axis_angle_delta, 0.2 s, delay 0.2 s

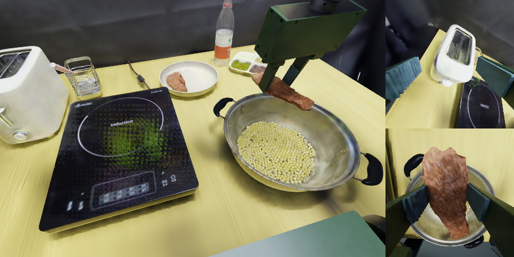R 435 -280 158, 18 3 -98, 8 -100 -2, 55. L 541 369 234, 76 -1 -65, 30 -88 36, 86. Base. Head -14 47. Camera 144 -17 389, 66 -16 -74, -25 -97 -1

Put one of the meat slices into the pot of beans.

right position: -5.3 -2.5 -6.0; rotation: -0.29 -0.30 0.91 1.9; gripper: 4.5
left position: 0.0 0.0 0.0; rotation: 0.32 -0.20 -0.93 0.1
base: 0.0 0.0 0.0
head: 0.0 -0.1
